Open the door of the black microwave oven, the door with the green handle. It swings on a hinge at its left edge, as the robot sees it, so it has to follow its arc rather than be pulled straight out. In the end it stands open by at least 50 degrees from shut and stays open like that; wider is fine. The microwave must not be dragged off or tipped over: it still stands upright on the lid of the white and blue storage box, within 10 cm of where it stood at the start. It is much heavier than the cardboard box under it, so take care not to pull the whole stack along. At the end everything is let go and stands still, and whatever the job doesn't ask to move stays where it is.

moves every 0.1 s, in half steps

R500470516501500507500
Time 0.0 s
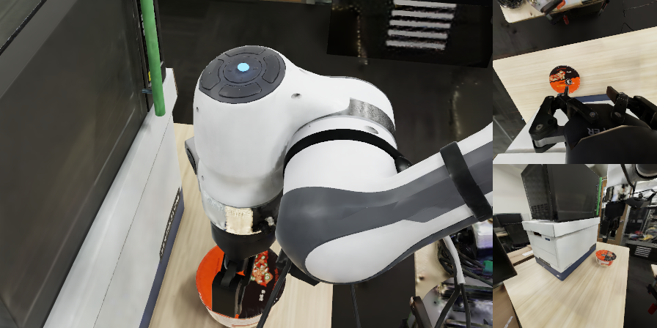C547 R497661346500600506469506405088e606548329

R501442535503500515500
R499400559504498525500
R500368578506496533500
R500348590509496537500
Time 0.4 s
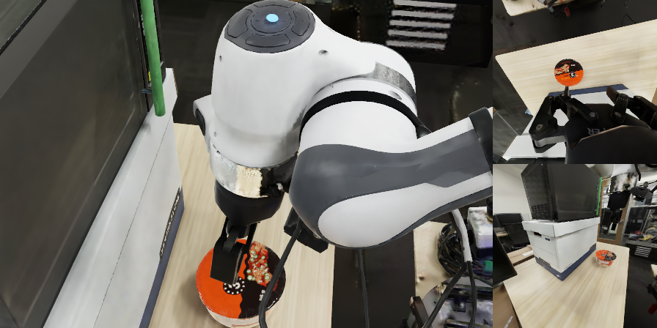C547 R495653351492599507468504405088e612549328

R504342592511496538500
R501346592511494538500
R497350590512494536500
R489354593510494535500
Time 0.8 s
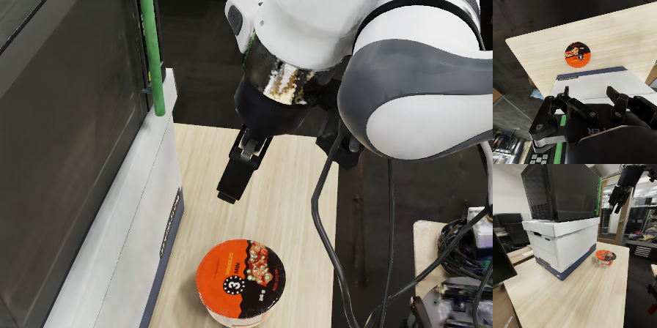C547 R494631364473596510468501405088e626553326

R480358592510494535500
R469362595510494535500
R462364596511494534500
R460382588510496531500
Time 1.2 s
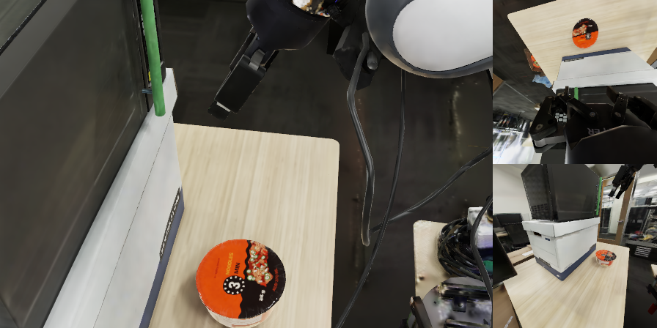C547 R490608379454587514469499405088e632555327

R458398575509496525500
R468436549506496517500
R475466525504496509500
R479486509501496503500
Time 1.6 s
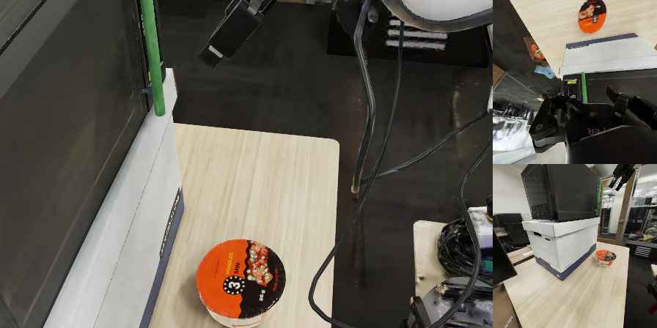C547 R488599386446583517469500405088e631555328

R482492504
R485492503
R486492504
R489494503
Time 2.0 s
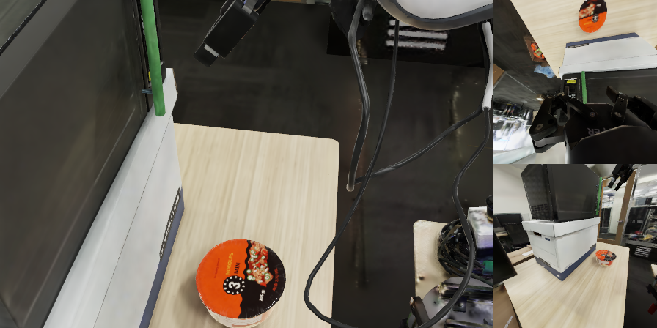C547 R486598386446583517470500405088e630554329

R492496502
R496498503
hold
hold
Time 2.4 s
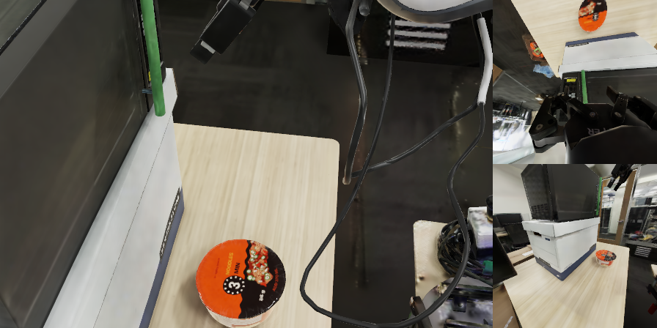C547 R485598387446583516471500404088e629554329

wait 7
R473494503
R449490508501498503500
R433488513
R431490516
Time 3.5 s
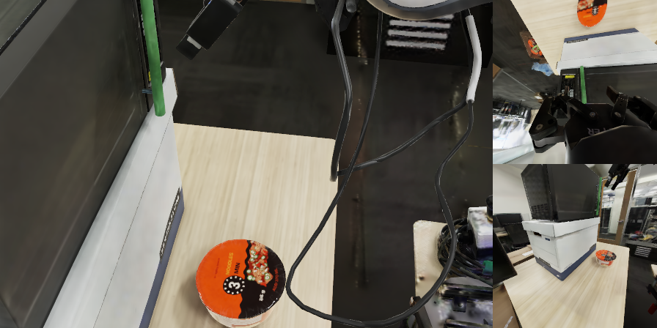C547 R481596387444581516472499404088e626553331

R436494519
R445496520
R455496518
R463496516
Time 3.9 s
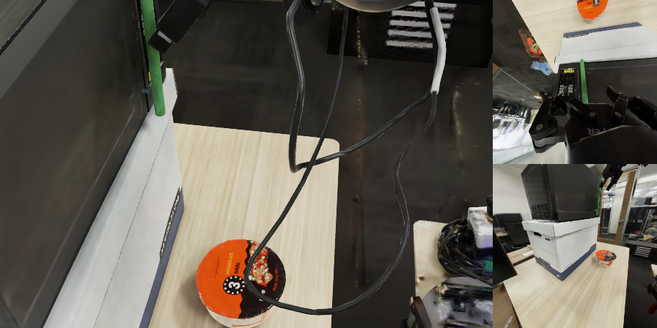C547 R474596388444582516472499404088e619550333

R468496512
R472496509
R474496510
R474496510
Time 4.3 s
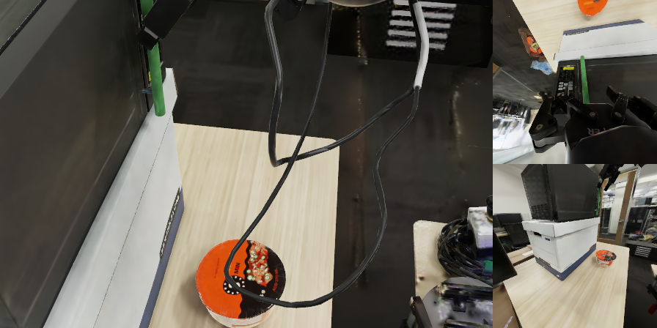C547 R470595390444582516472499404088e616550334

R479498509
R484500507499498497460
R488500505499498497460
R493500505499498497460
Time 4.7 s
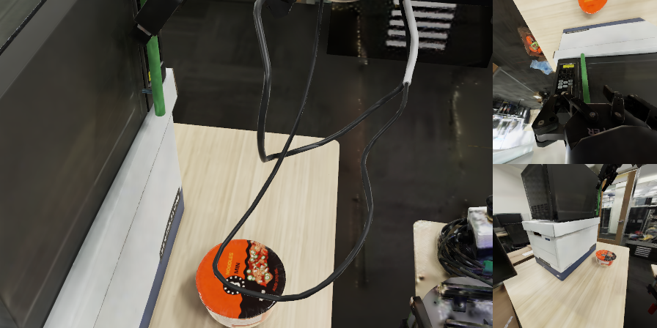C547 R468595390444582515472499404075e614549334

R495500504499500497460
R496502503499500497460
R499502502499500497460
R500502500499500497460
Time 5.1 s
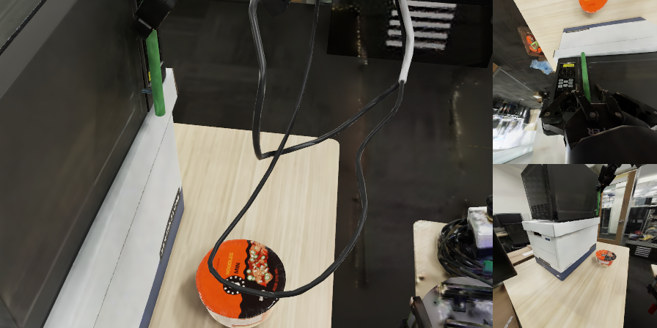C547 R468595391444582516472499404039e613549334

R502502501499500497461
R503500499501500498470
R503500499500500500480
R500500496500500500486
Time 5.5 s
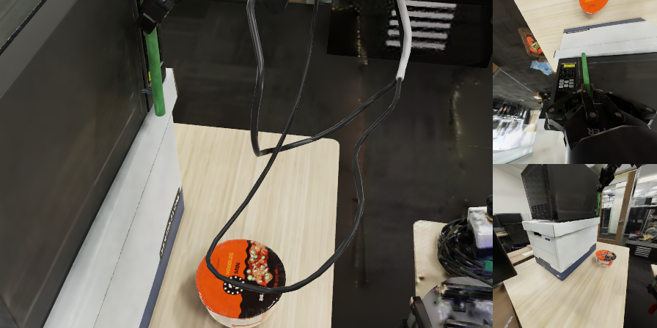C547 R468595391445582515472499404015e612549335

R500500496500500500486
R500500496500500500486
R500500496
R500500496
R500500496
R500500496
R500500496
R500500496
R500500496
R500500496
R500500496
R500500496
R500500496
R500500496
R502500497
R500500496
R502500497
R502500497
R502500497
R513500493500502500490
R522500489500506500490
R547500481500512500490
R571500471500518500490
R609500453500524500490
R641500437499530502490
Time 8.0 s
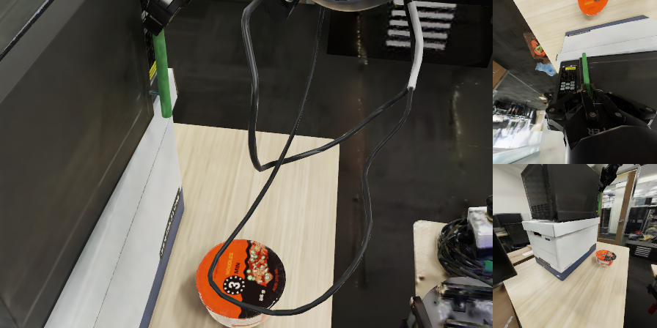C547 R472595390447582521464500407014e617550331

R663500417497534501490
R669500403499534502490
R653500395502534505490
R635500395502534508490
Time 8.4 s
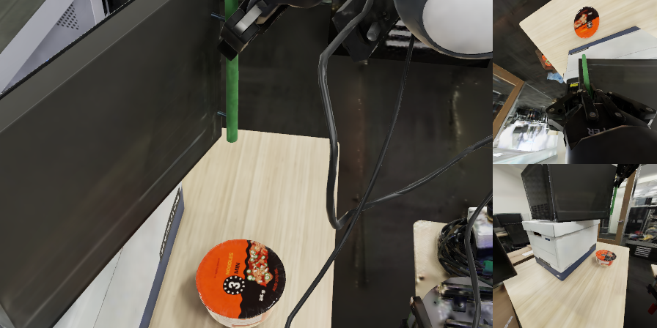C547 R495595377454584528448500414015e635558319

R619500390502536508490
R608500389502536508490
R594500385502536508490
R585500385502536508490
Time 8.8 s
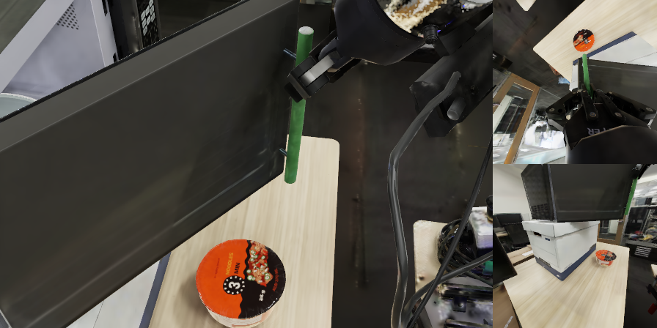C547 R512595360460584538433502425015e650571308

R574500381502534508490
R565500380501534507490
R554500388501532507490
R542500397499530506490
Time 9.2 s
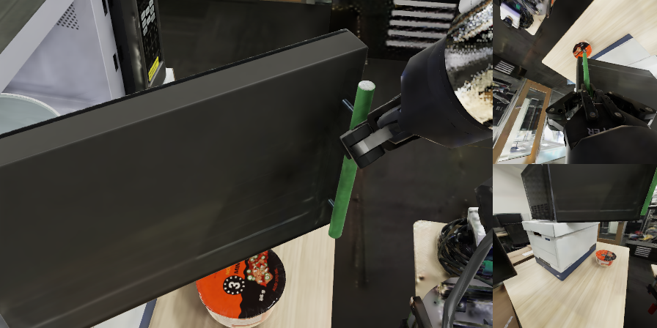C547 R523595340465582546422502437014e657582301

R531500416497526505490
R521500434495524502490
R511500465495516502490
R505500487494512499490
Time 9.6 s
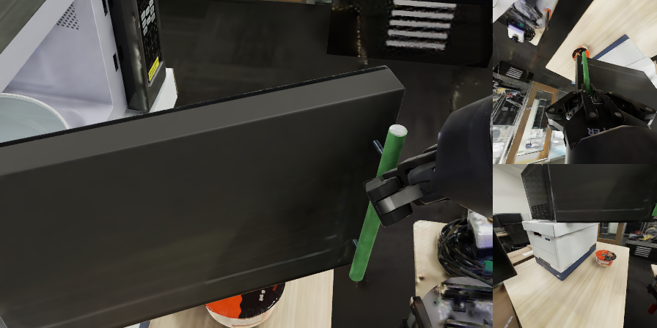C547 R526595329468581550417500445014e659586297

R503500504494508499490
R500500509494506499490
R500502509494506499490
R500502509494506499490
R500500509494504499490
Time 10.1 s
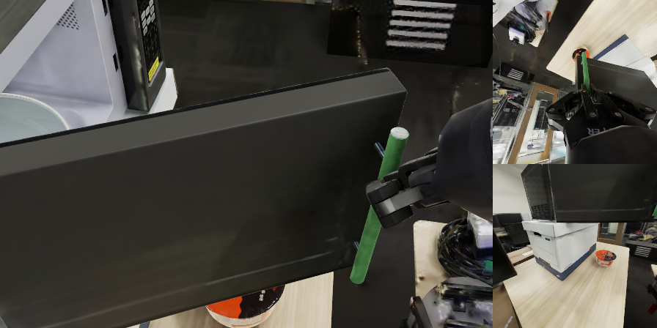C547 R526595329468581549416500446014e658586296

R500500509497504498490
R500500509
R501500507
R500500504
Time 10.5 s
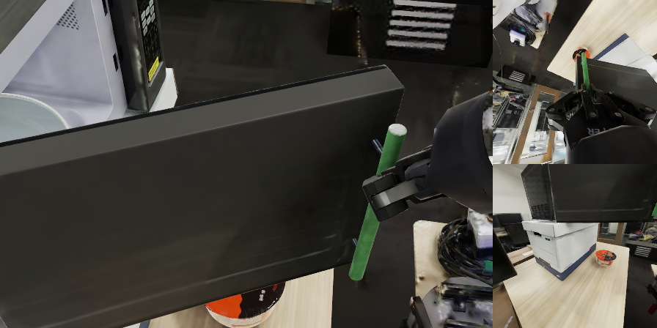C547 R526595329469582549415499448014e657586295

R501500503
hold
hold
hold
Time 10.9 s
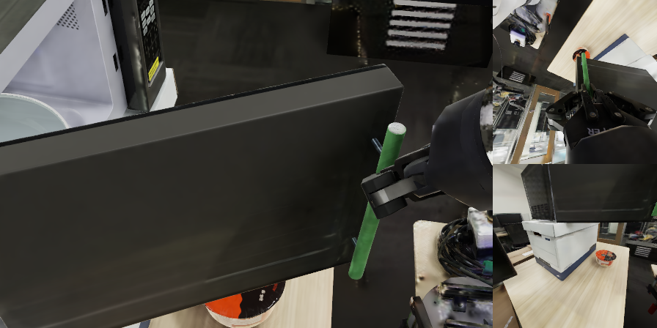C547 R526595330470582548415499448014e657586295

R502500501501498498518
R502500501501498498518
R502500501500498500518
R494494499501496503509
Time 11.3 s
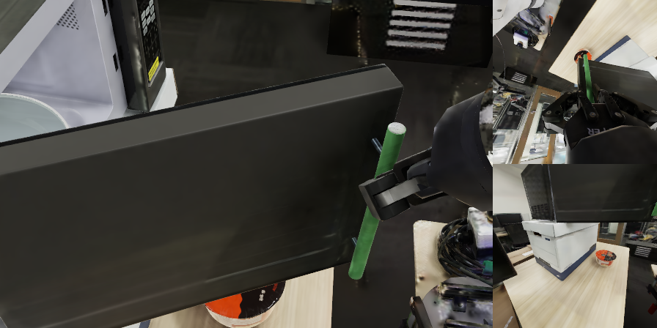C547 R527596330472583548414501449032e657585295

R492492498503496504500
R490494497503496504500
R490494497
R491494500
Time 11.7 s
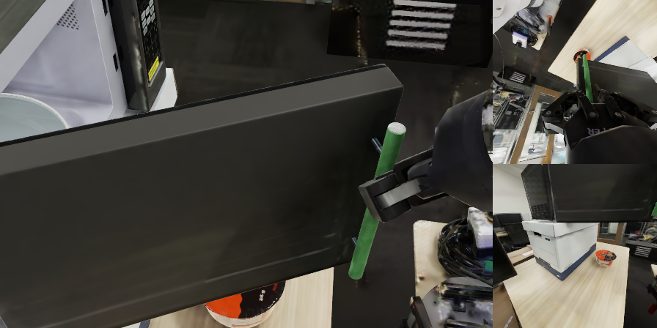C547 R527596329471583548415500447032e657585296

R493496501
R496498503
hold
hold
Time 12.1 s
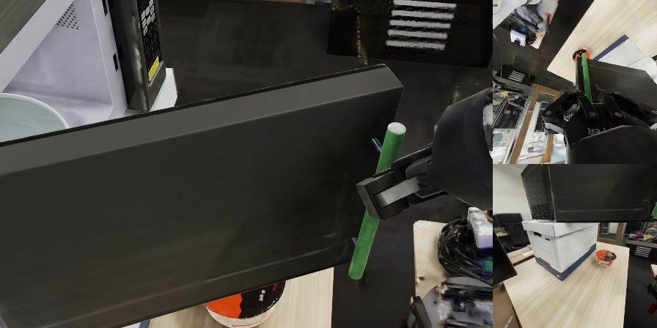C547 R526595330469582548415500447032e657585296

R511478485500500500526
R520454468500500500526
R536420444500500500540
R551394425498502499540
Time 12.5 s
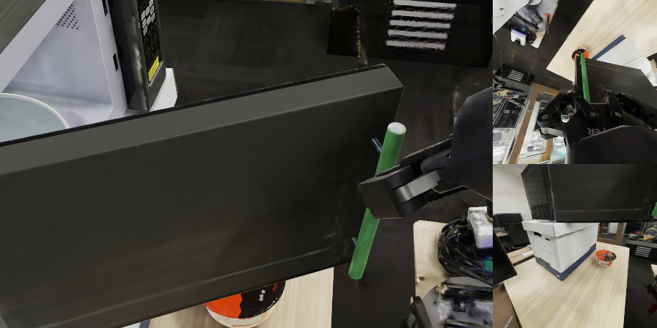C547 R528589326468582548416499446057e657585296

R543416439499502497535
R528446458499504497527
R513480477498504495518
R504500489498504495510
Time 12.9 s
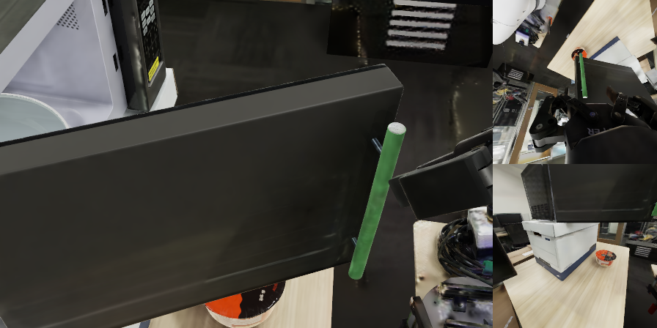C547 R532580320466581548416497445087e657585296

R502506492498504495500
R504504493498504495500
R504502493500504496500
R504498493
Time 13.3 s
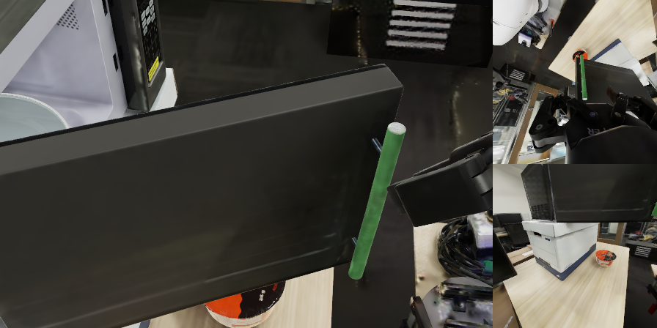C547 R532581320469582548416500446088e656584296

R502498497
hold
hold
hold
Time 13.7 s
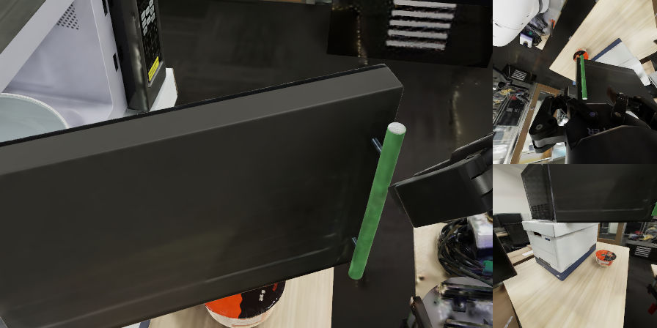C547 R532580319470582549415500447088e656584295

hold
hold
hold
hold
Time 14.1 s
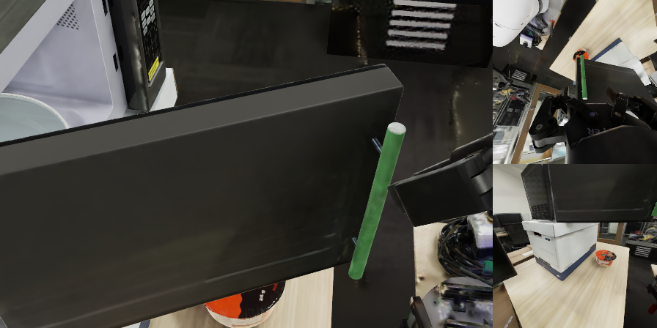C547 R532580320470582549415500447088e656584295

hold
hold
hold
hold
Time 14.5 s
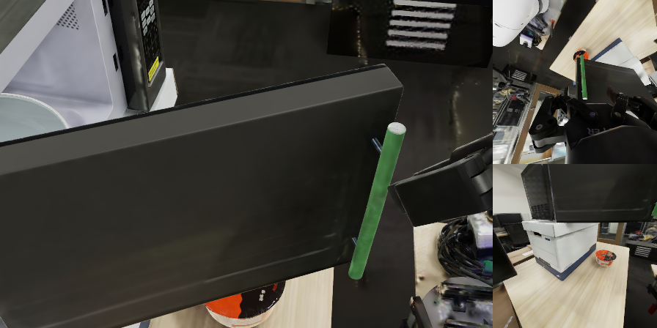C547 R532580320470582549415500447088e656584295

hold
hold
hold
hold
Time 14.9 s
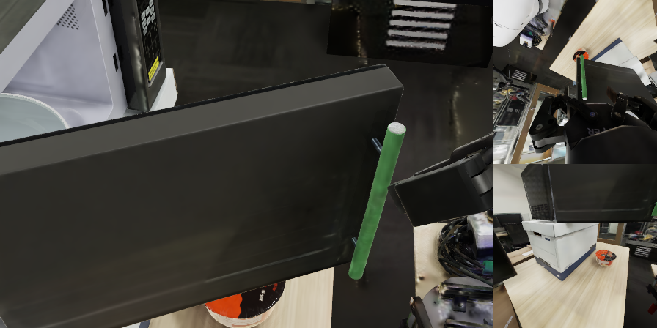C547 R532580320470582549415500447088e656584295

done
